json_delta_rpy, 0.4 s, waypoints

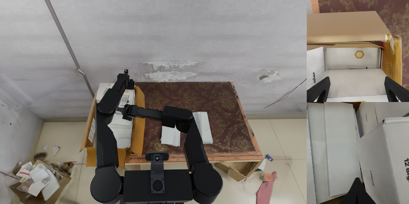R 507 203 235, 38 45 -81, 93 -22 31, 0. L 701 195 275, 26 -1 -97, -5 -100 0, 74. Camera -105 36 1309, 55 -3 -83, -2 -100 2

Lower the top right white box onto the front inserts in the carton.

{"right": {"position": {"x": 5.3, "y": -1.3, "z": 0.9}, "rotation": {"roll": 0.2, "pitch": 0.3, "yaw": -0.1}}, "left": {"position": {"x": -1.0, "y": -1.2, "z": -6.2}, "rotation": {"roll": -0.2, "pitch": -2.2, "yaw": -0.6}, "grip": 0.75}}
